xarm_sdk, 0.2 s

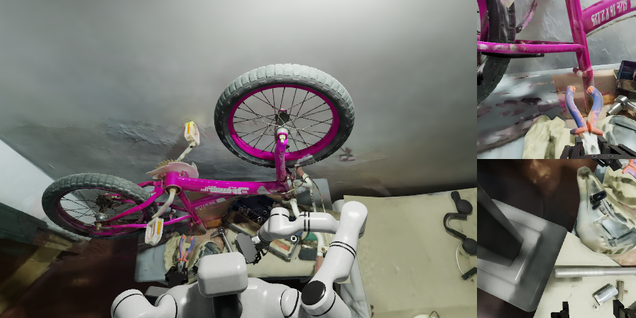R 195 -69 149, -12 26 -96, 92 40 -1, 58. L 169 201 102, 84 -14 -53, -17 -99 0, 23. Camera -19 -33 1398, 45 -1 -89, -5 -100 -1
right.set_servo_cartesian([195.5, -68.8, 149.0, -179.7, -16.8, 113.3])
right.set_gripper_position(789)
left.set_servo_cartesian([168.9, 200.8, 101.7, -179.8, -58.0, -9.9])
left.set_gripper_position(322)

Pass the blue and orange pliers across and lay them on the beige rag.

left.set_servo_cartesian([179.5, 244.8, 72.5, -179.1, -58.9, -4.8])
left.set_gripper_position(1)
